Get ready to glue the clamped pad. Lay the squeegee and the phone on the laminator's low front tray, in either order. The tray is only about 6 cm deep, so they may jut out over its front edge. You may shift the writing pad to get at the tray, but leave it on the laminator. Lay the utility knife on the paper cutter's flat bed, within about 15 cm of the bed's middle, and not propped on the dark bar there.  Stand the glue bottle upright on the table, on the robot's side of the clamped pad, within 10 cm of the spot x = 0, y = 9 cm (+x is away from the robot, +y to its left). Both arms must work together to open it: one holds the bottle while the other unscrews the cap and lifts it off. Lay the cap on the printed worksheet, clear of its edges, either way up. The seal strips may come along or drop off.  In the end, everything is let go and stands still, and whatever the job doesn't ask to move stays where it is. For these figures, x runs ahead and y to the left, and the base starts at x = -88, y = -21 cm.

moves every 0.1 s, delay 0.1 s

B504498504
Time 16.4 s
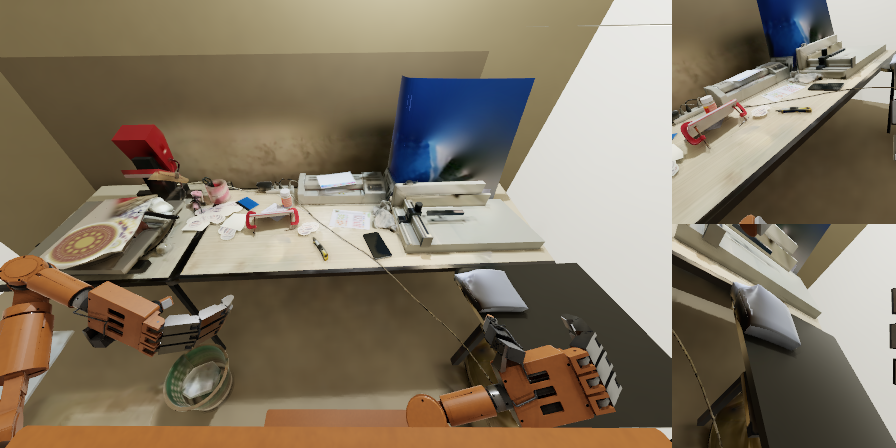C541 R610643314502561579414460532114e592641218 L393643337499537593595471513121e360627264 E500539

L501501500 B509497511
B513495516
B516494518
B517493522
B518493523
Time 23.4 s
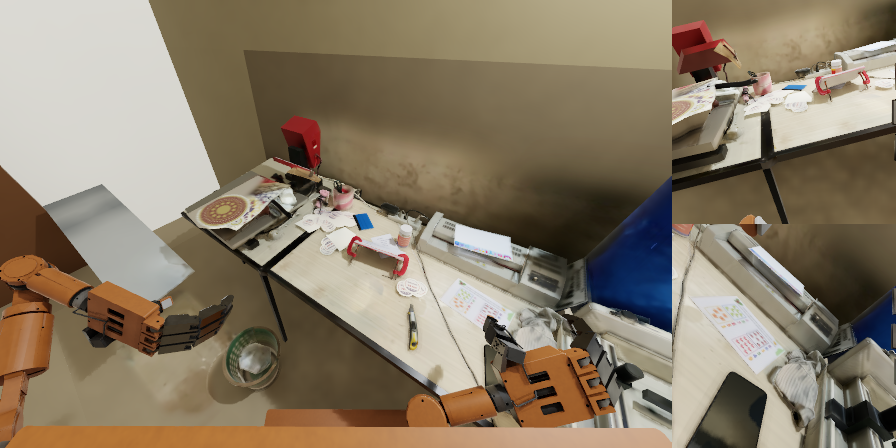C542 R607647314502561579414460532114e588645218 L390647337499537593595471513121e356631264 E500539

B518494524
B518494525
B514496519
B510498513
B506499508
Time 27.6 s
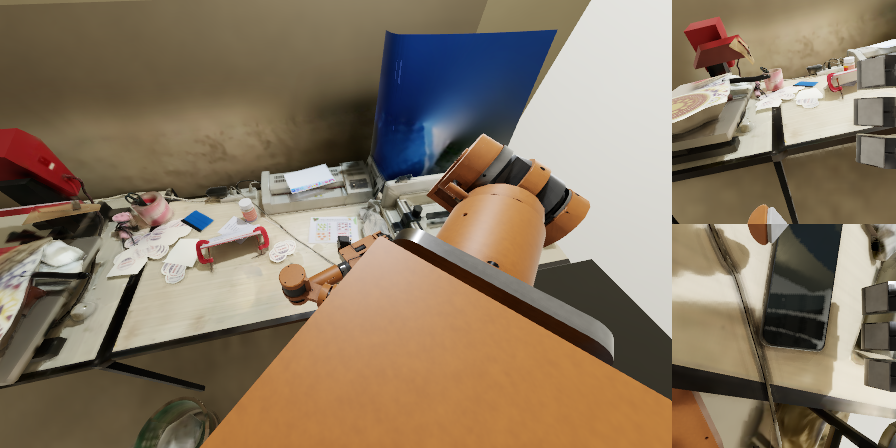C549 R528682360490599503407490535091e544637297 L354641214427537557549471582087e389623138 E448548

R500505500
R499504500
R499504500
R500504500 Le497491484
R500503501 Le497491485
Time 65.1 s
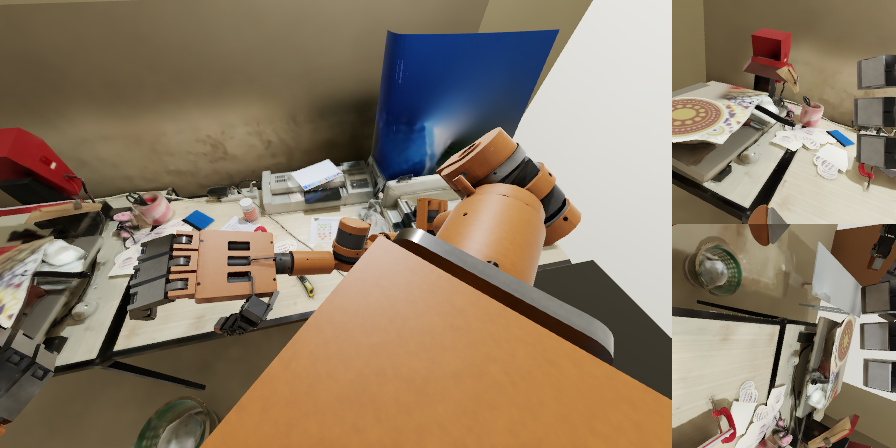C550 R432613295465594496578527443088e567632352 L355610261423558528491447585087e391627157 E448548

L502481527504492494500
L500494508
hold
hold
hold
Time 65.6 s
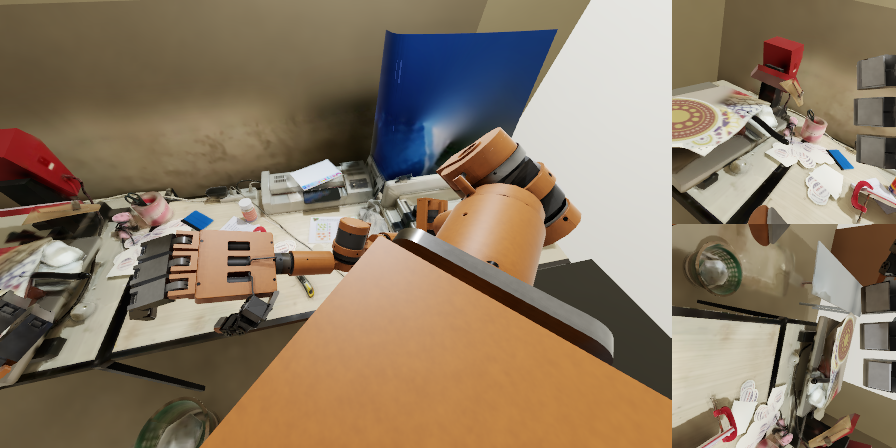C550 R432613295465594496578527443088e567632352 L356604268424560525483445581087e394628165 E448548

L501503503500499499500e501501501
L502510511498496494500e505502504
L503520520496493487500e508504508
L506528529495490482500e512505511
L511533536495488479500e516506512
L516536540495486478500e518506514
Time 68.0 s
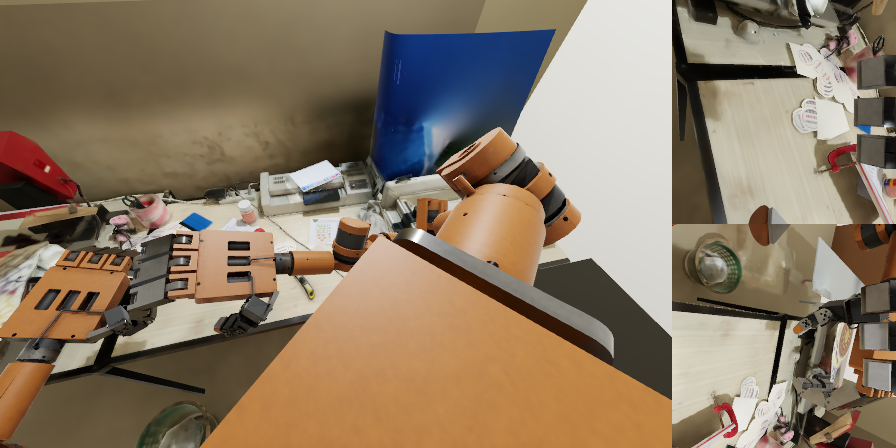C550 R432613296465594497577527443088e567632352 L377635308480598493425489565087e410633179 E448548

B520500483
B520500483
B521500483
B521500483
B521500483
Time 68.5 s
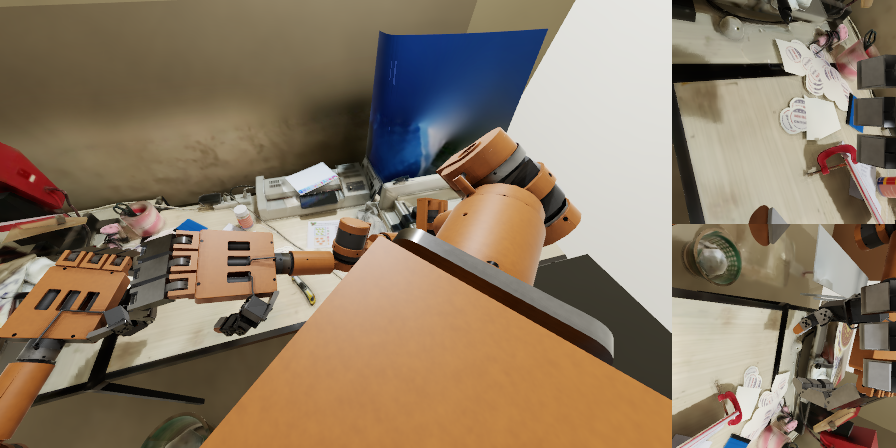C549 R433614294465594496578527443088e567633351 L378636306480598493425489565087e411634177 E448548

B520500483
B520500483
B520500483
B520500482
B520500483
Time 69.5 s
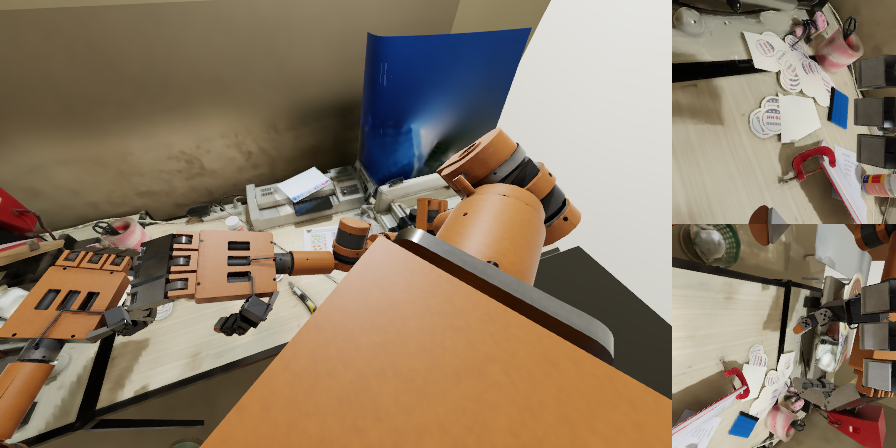C550 R434613290465594497577527442088e569633346 L379635303480598493425489565087e411633174 E448548

B521500483
B520500482
B520500482
B520500482
B520500483
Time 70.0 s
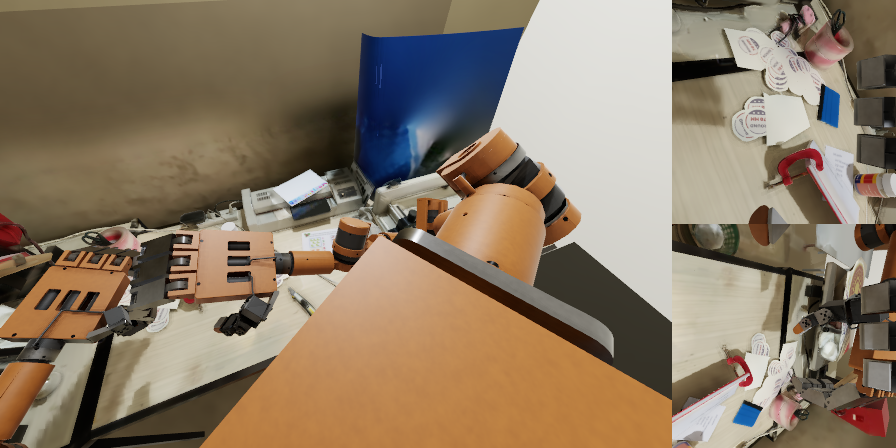C549 R432620294465594497577527443088e566639351 L377641306480598493425489565087e410639177 E448548

B520500483
B520500483
B520500483
B520500483
B520500483
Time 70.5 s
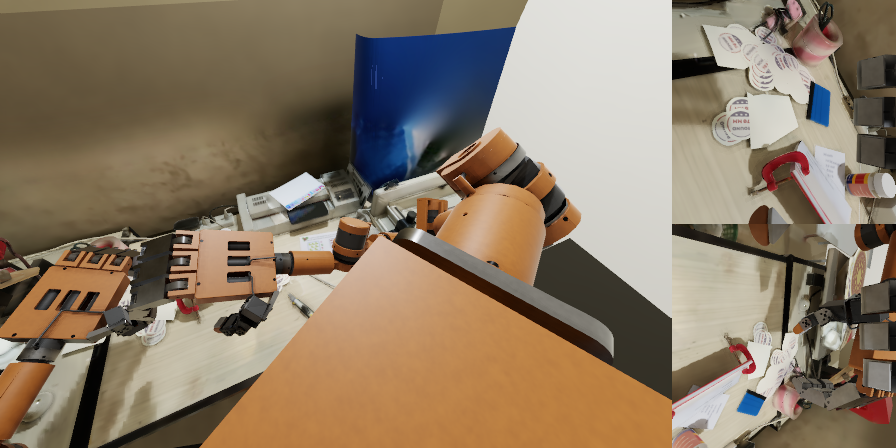C550 R437614291465594497578527443088e571634348 L382636303480598493425489565087e415634174 E448548

B520500483
B520500483
B521500482
B521500482
B521500482
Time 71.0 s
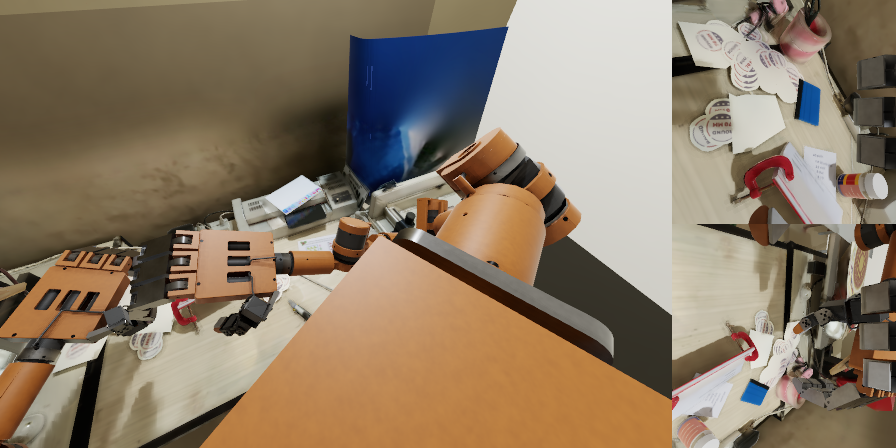C549 R434612291465594497577527442088e569631347 L379634304480598494425489565087e412631175 E448548

B520500483
B520500483
B520500483
B520500483
B520500483
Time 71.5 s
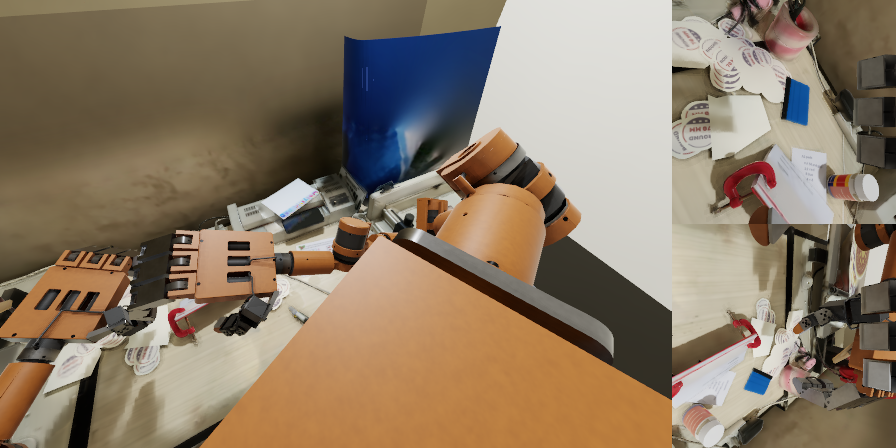C549 R434611293465594496578527443088e569630350 L380633305481598493425489565087e413631176 E448548

B520500483
B520500483
B520500483
B520500483
B520500482
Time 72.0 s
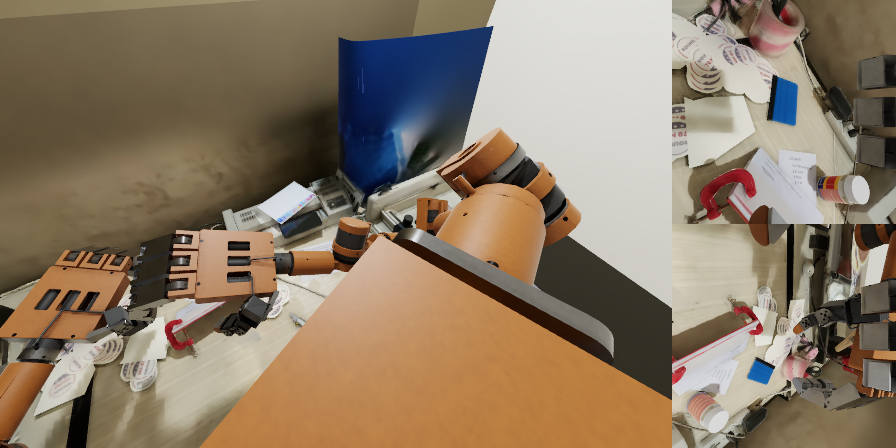C549 R435612291465594497577527443088e570631348 L381634304480598493425489565087e413632175 E448548

B520500482
B520500483
B520501483
B520501483
B520501483
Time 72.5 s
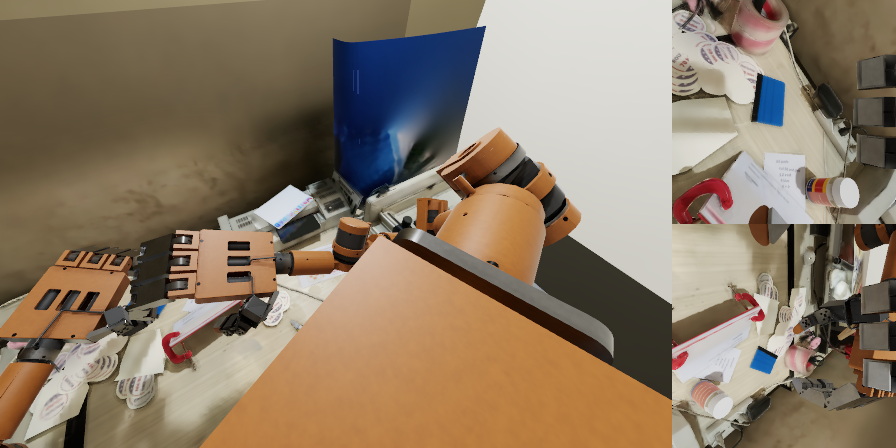C549 R436613292465594497577527443088e571632349 L381635305480598493425489565087e414633176 E448548

B520500482
B520500482
B520500483
B520500483
B520500483
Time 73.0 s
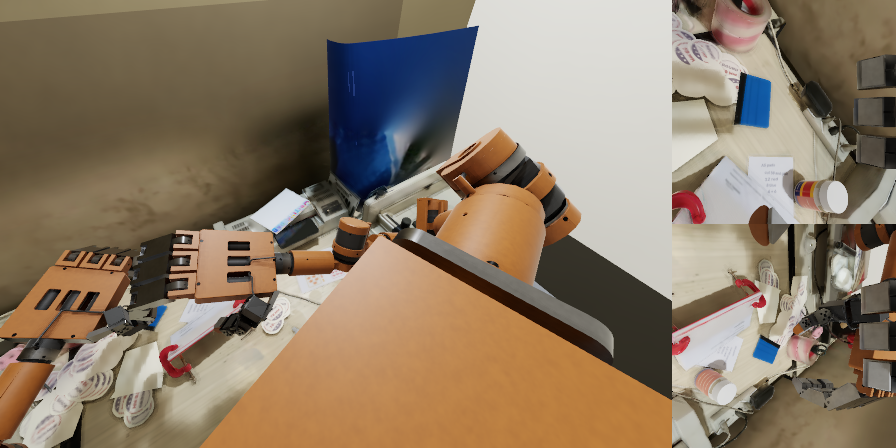C549 R434613294465594496578527443088e568632351 L379635306481598493424489565087e412632177 E448548

B520500483
B520500482
B520501482
B520501482
B520501483
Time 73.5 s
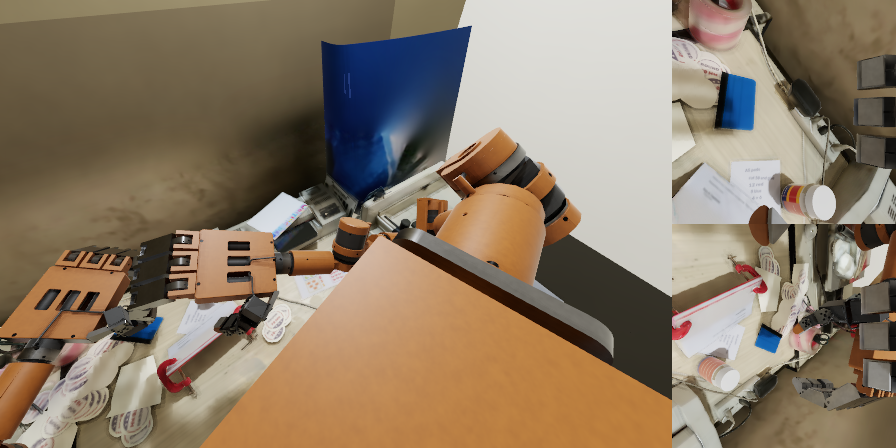C549 R434616292465594497578527443088e569635349 L379638304480598493425489565087e412635175 E448548

B521500483
B521500483
B521500483
B520500483
B515501487
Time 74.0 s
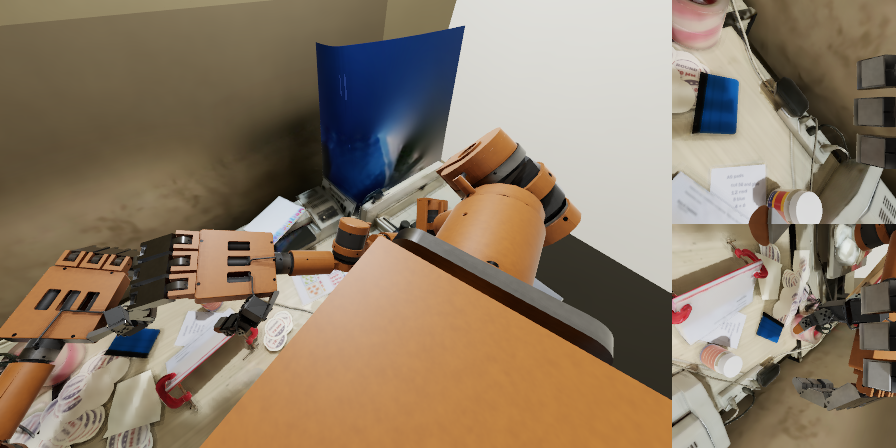C549 R434615292465594497577527442088e570634347 L379637305480598494426489566087e411634175 E448548

B510501491
B505501494
hold
hold
hold
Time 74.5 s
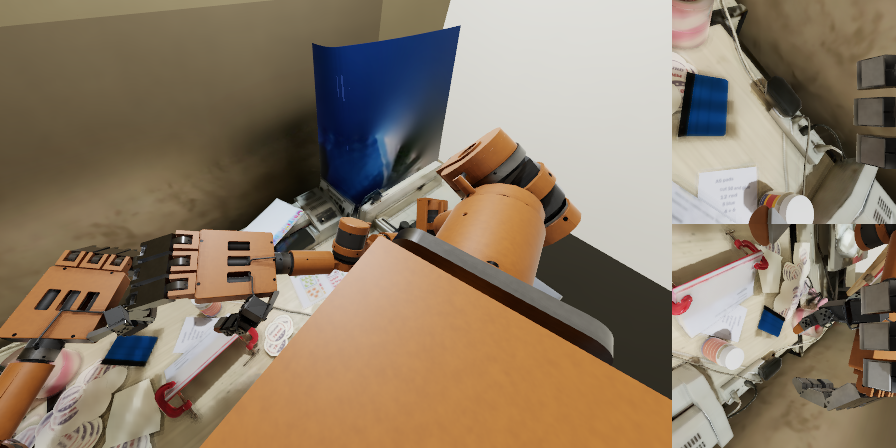C550 R434611292465594497577527442088e569630347 L379633305480598494426489566087e410630175 E450548

hold
hold
E633500
E633500
E591500
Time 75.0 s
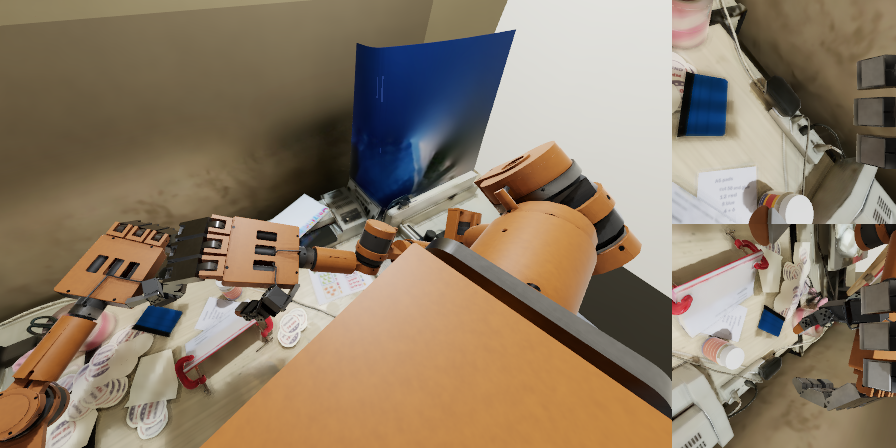C549 R438611300465594502568527432088e580630336 L386633321480598496435489576087e399630188 E460548

E527500
hold
hold
L500500501e500500501
L498502504500497498500e502500500
L495504507500494497500e504501499
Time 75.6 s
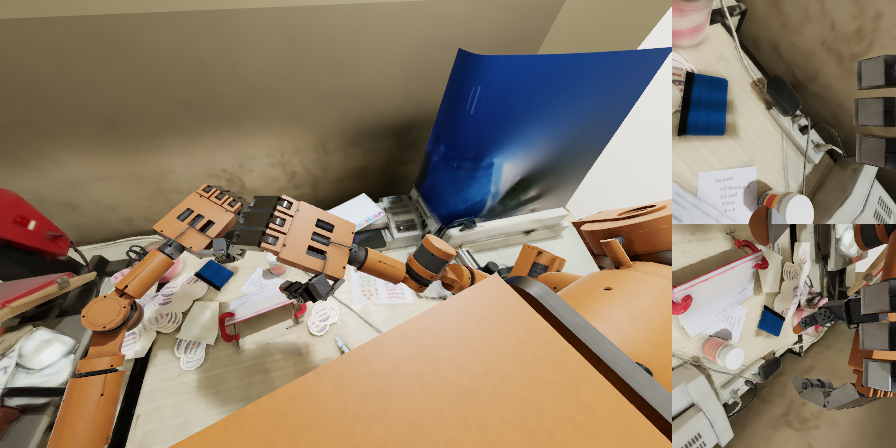C548 R467612314467594512544527414088e613631304 L423634350480598503460490591087e396632219 E475548

L491507510500491496500e506502498
L489511512500488495500e509502497
L486514512500485494500e511503495
L483517511500483493500e512503494
L480520509500482494500e513503494
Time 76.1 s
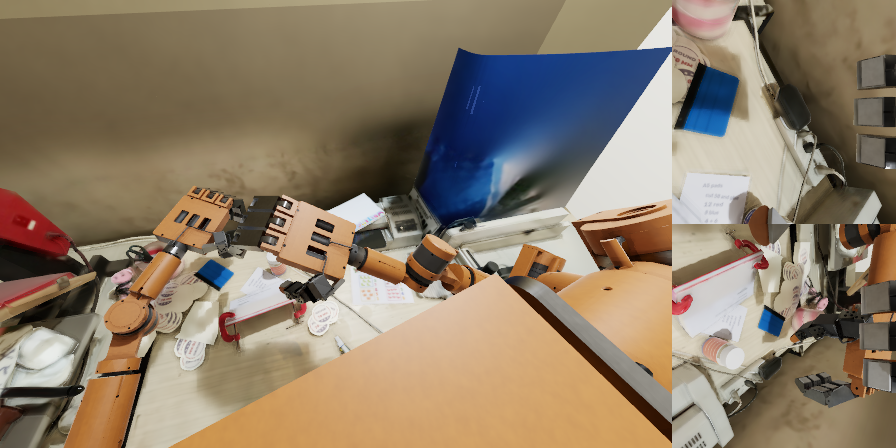C548 R467612314467594512544527414088e613631304 L417640356490600499439495579087e401633217 E475548

L478524506500480494500e514503494
L476527501499479494500e515503493
L476529496499479494500e515503493
L476531491498478494500e517503493
L473532486497478499500e516502493
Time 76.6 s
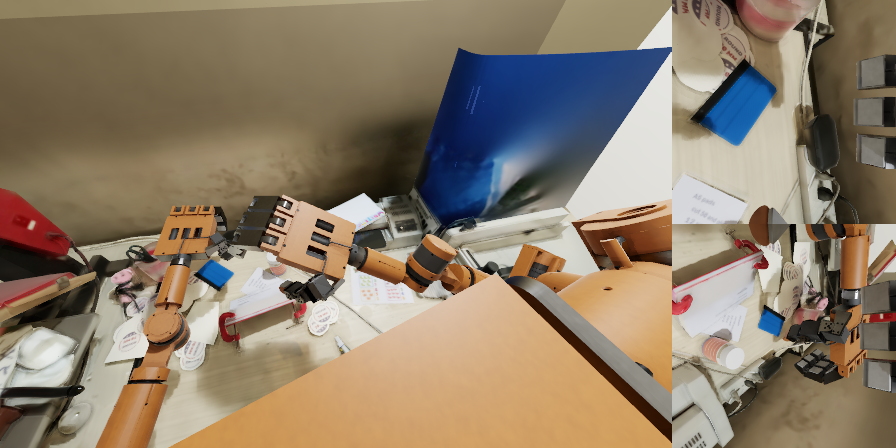C548 R467612314467594512544527414088e613631304 L404654356500600496414502551087e408634214 E475548

L477531481498478497500e515501493
L479529477498480498500e515501493
L481527474497481499500e514501494
L484525473497482499500e512500495
L487522474497484500500e511500496
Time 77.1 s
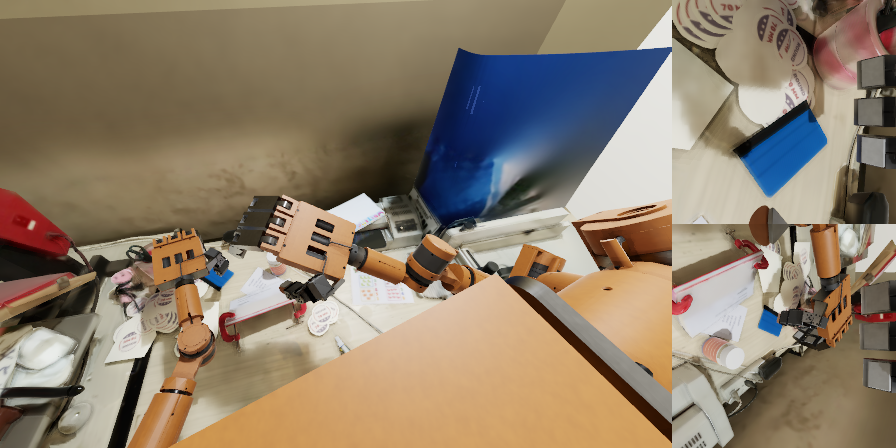C548 R467612314467594512544527414088e613631304 L393669344506600493402507516087e415635211 E475548

L489518475497487501500e510500496
L493513479498490501500e508500496
L495509484499492500500e505500497
L497506490499495500500e503500499
L499502496e501500500
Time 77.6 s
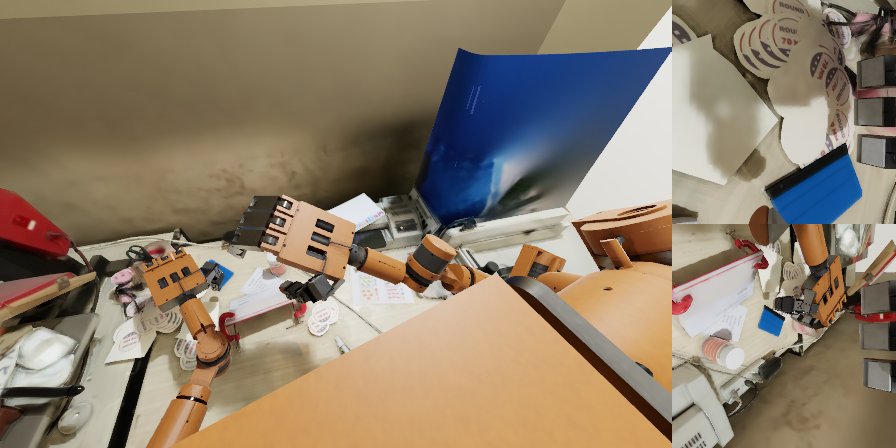C548 R467612314467594512544527414088e613631304 L389675334507599490400506498087e418635209 E475548

hold
hold
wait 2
L499505501500500500528
L499509501500501500528
L498510501500501500509
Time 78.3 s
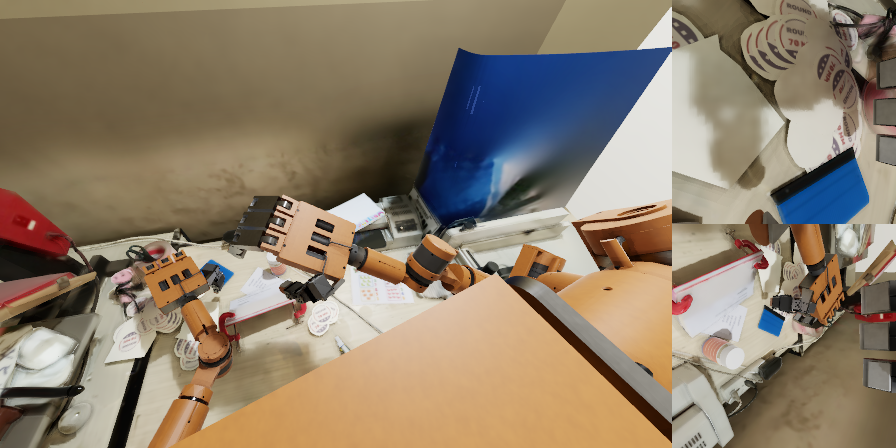C548 R467612314467594512544527414088e613631304 L389677334507599490400507499116e418635209 E475548

L498509501
L499508501
L499506501
L498506500
L499506500
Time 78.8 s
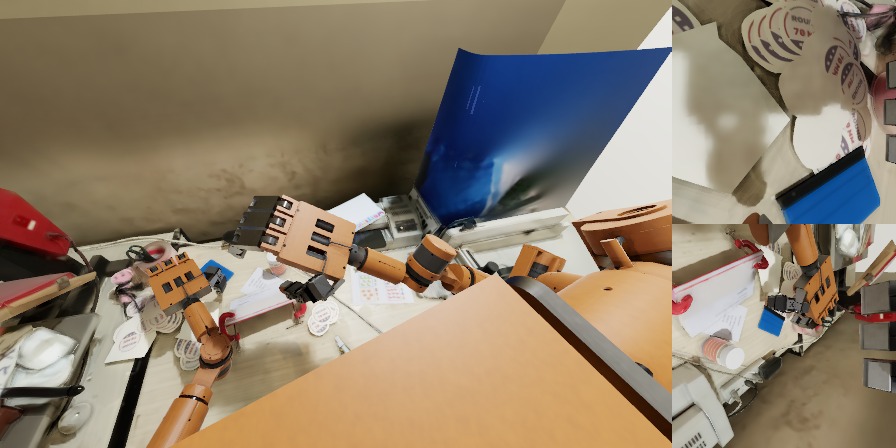C548 R467612314467594512544527414088e613631304 L389682334507599490400507499114e417635210 E475548

L499505500
L499504501
L499504501
L499504500500501500500e493500500
L499503500e493500500
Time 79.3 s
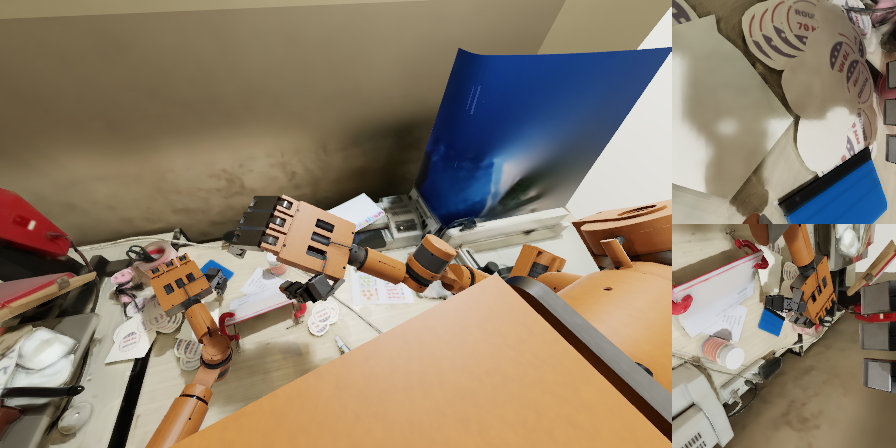C548 R467612314467594512544527414088e613631304 L388684335507599490400507500114e416634211 E475548

L499503501
L500503501
L500502500
L499502500
L499502500
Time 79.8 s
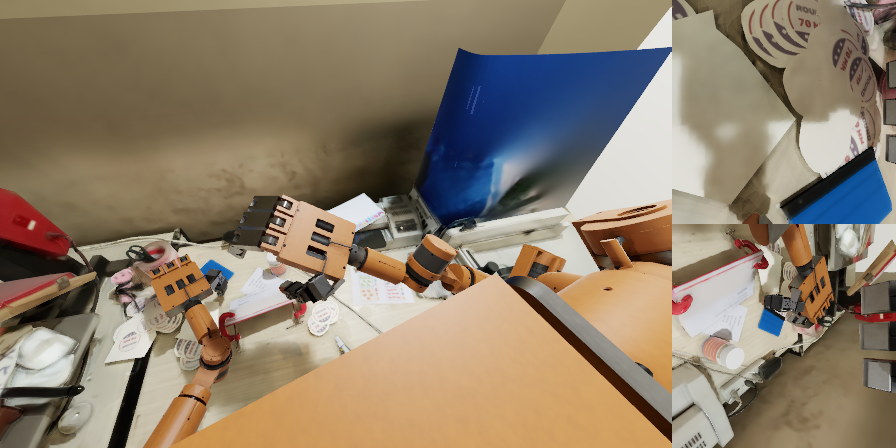C548 R467612314467594512544527414088e613631304 L388685335507599490400507500114e414634211 E475548

L500502500
L500502501
L499503501
L499502500
L500502500
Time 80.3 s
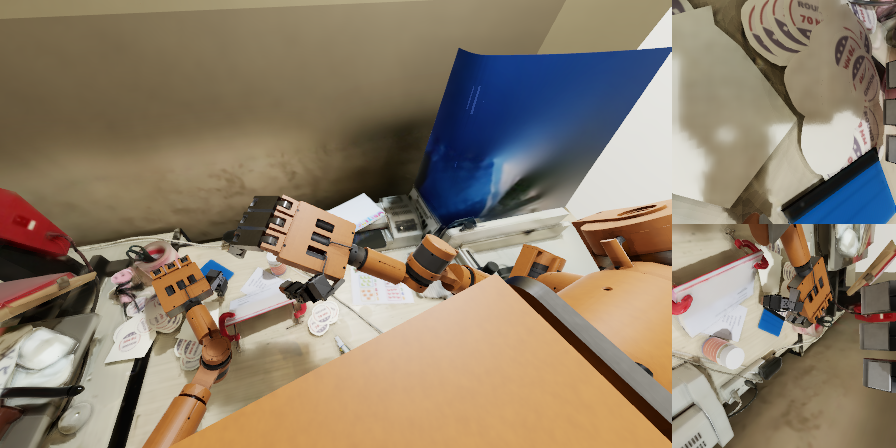C548 R467612314467594512544527414088e613631304 L388687335507599489400507500114e414634212 E475548

L500502500
L500502500
hold
hold
hold
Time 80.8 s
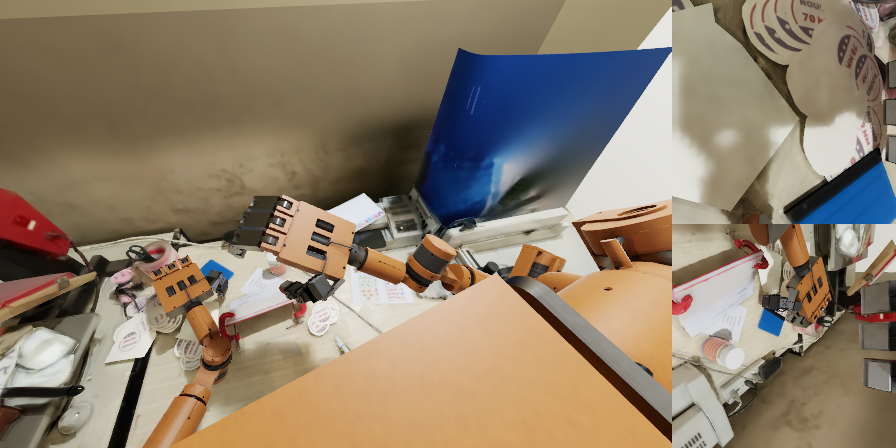C548 R467612314467594512544527414088e613631304 L388687335507599489400507500114e414634212 E475548

hold
L499500500
L498500499
L498500498
L499500498
L499500498
L498500498
L498501498
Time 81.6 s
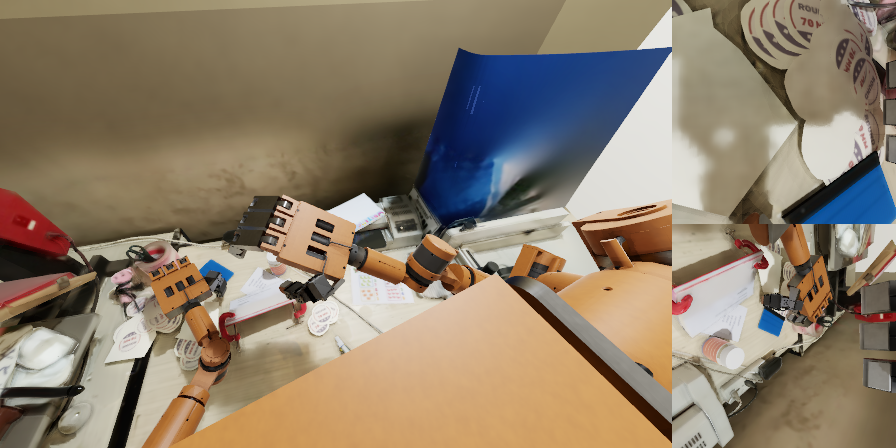C548 R467612314467594512544527414088e613631304 L387687334507599490400507500114e413635211 E475548

L499501499
L500501499
L499502499
L499502500
L500502500
L500502500
L500502500
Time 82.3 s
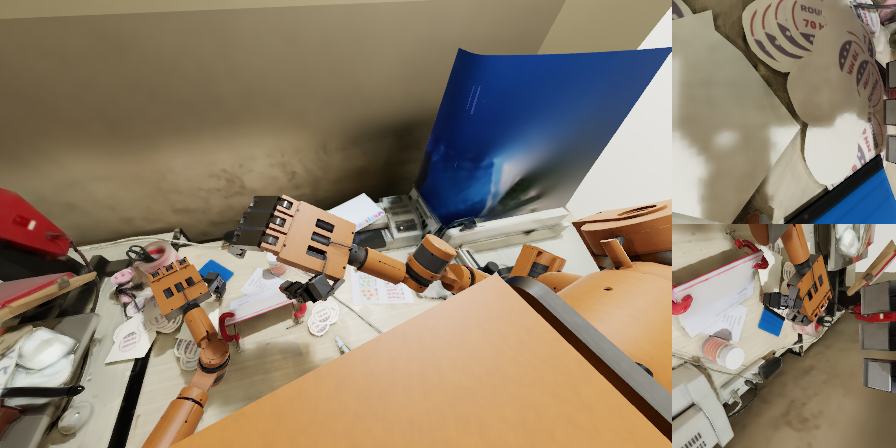C548 R467612314467594512544527414088e613631304 L386688333507599490400507500114e413635211 E475548

L500502500
L500503500
L499502500
L499501500
L500502500
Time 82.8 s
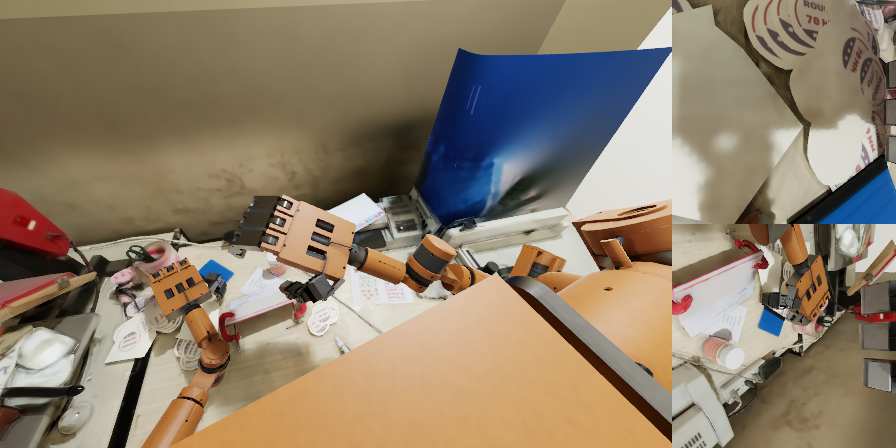C548 R467612314467594512544527414088e613631304 L386689334507599490400507500114e412635211 E475548

L500502500
L500500500
hold
hold
hold
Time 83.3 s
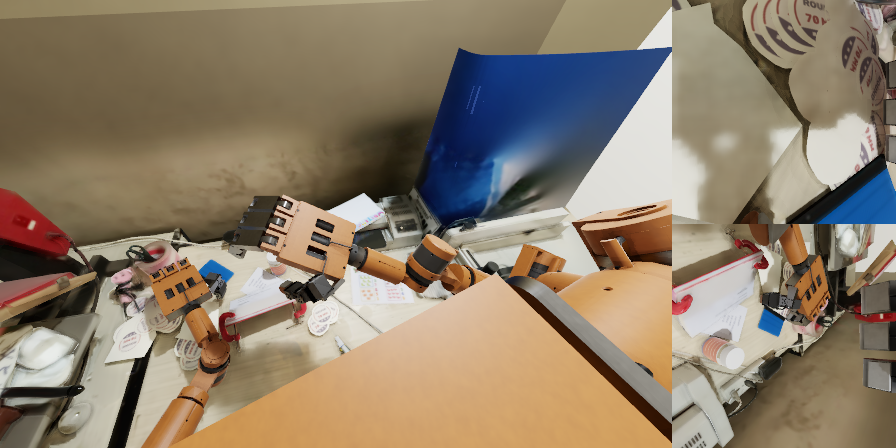C548 R467612314467594512544527414088e613631304 L386689334507599490400507500114e412634211 E475548

L500501501
L499500503
L499500503
L499500503
L499500502
L499500502
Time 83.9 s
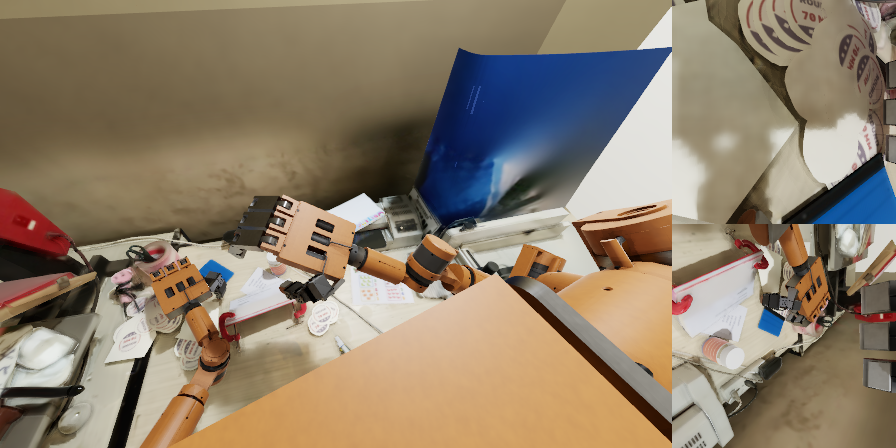C548 R467612314467594512544527414088e613631304 L386689335507599490400507500114e412634212 E475548

L499500502
L499500502500500499500
L499500502
L499501502
L499500503
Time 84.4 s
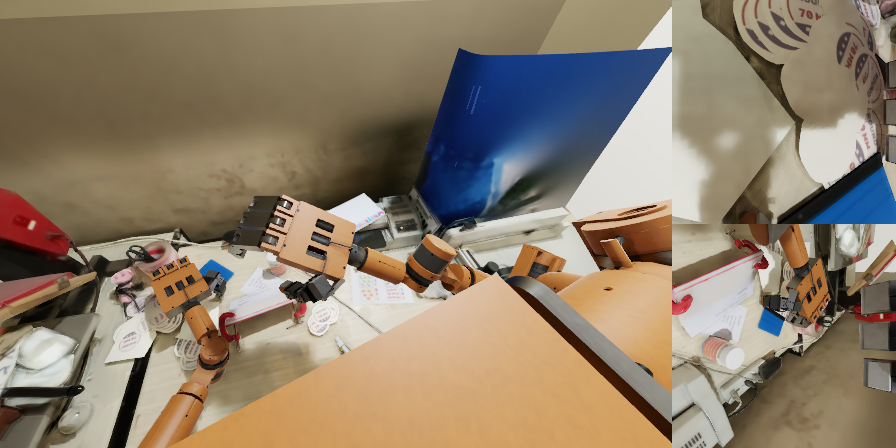C548 R467612314467594513544527414088e613631304 L385689336508599490400508500114e412634213 E475548

L499500503499499500500
L499500502
L499500502
hold
hold
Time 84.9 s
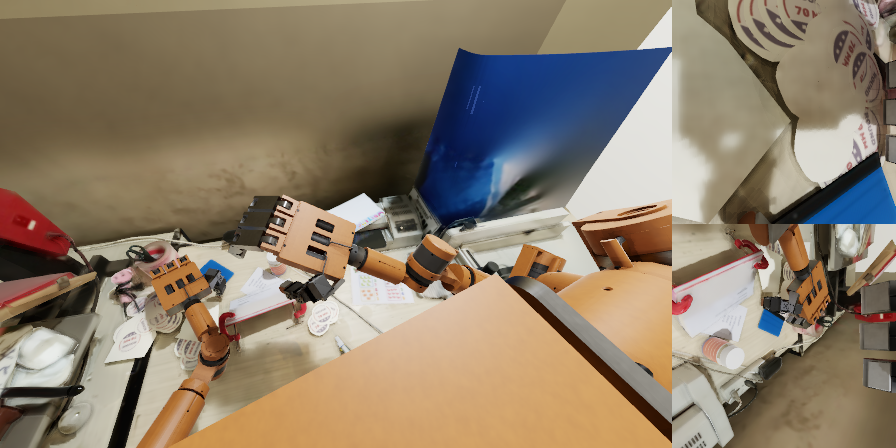C548 R467612314467594513544527414088e613631304 L385689337508599489400508499114e413634215 E475548

hold
hold
L500501501497500499500
L500501501493500498500
L501500501495500499500
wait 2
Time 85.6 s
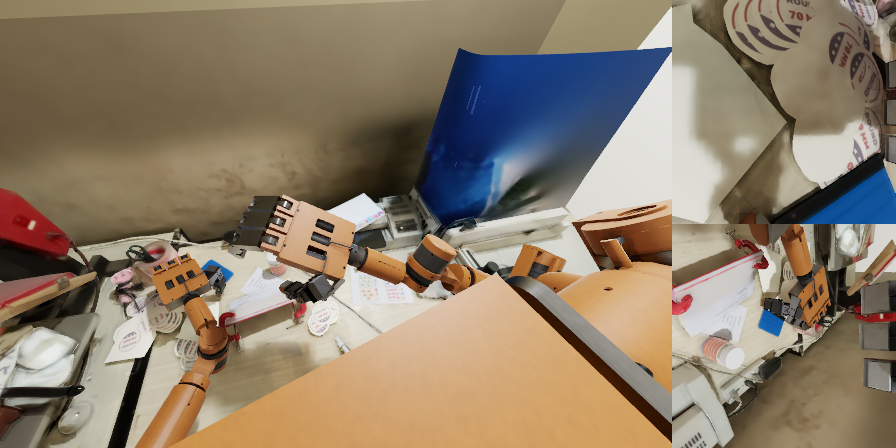C548 R467612314467594513544527414088e613631304 L384689337508598483400508498114e415633217 E475548

hold
L500499501496500502500
L501499502491500505500
L502499503490501506500
L502498503490501507500
L502499502494500504500
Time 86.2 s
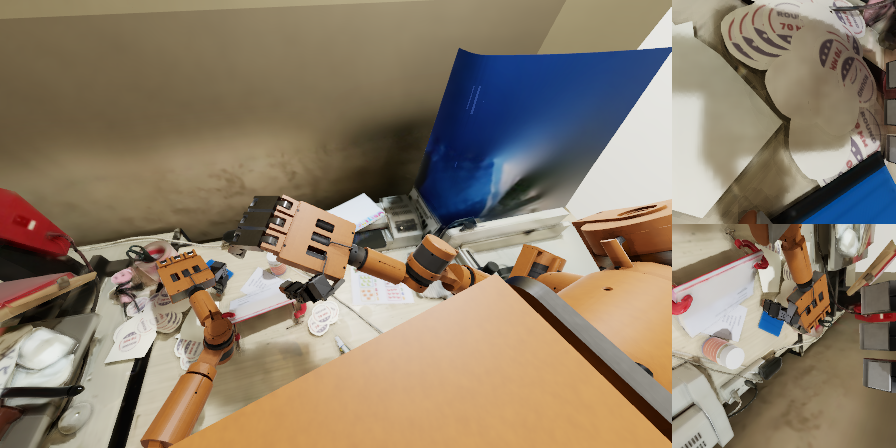C548 R467612314467594513544527414088e613631304 L385688338500595470400500499114e418631221 E475548

hold
hold
hold
hold
L500501500500500499485
L500502500500500500485
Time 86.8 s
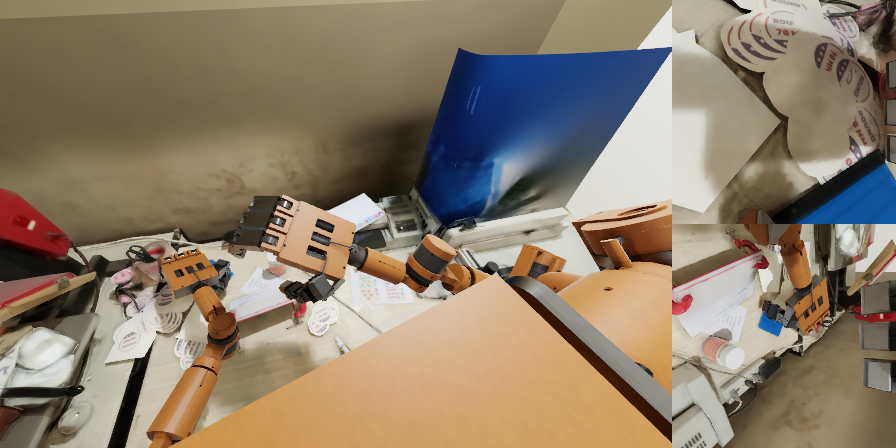C548 R467612314467594513544527414088e613631304 L385688339499595468400499498098e419630223 E475548

hold
hold
hold
hold
hold
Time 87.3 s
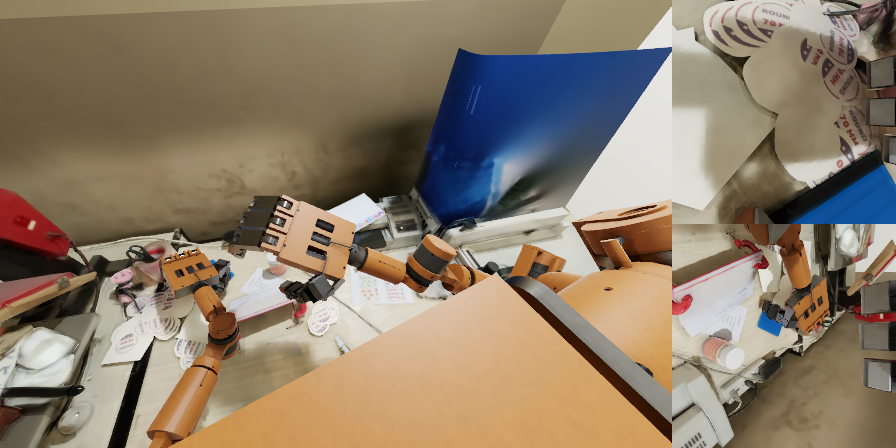C548 R467612314467594513544527414088e613631304 L386688339499595469400498498099e419630223 E475548

hold
L500498499
L500496499
L500496500
L500495500
L502490501
L504486502e498500500
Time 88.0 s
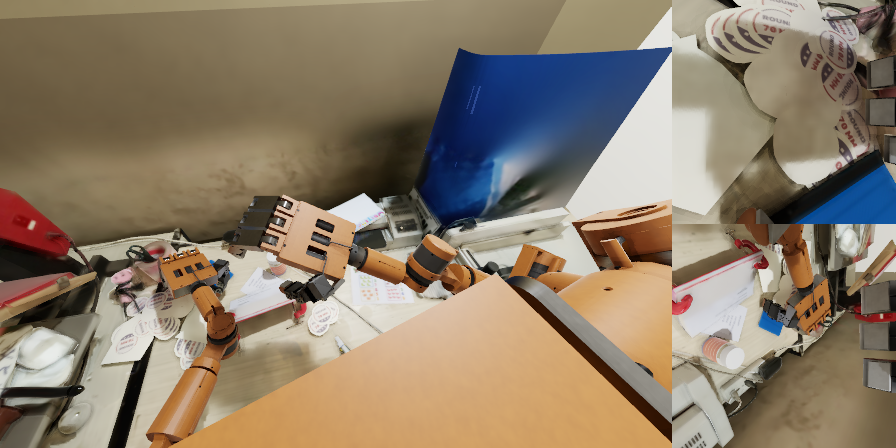C548 R467612314467594513544527414088e613631304 L385686338499594467400498498099e420630223 E475548

L505484503e497500501
L506484504
L503490503
L501497501
hold
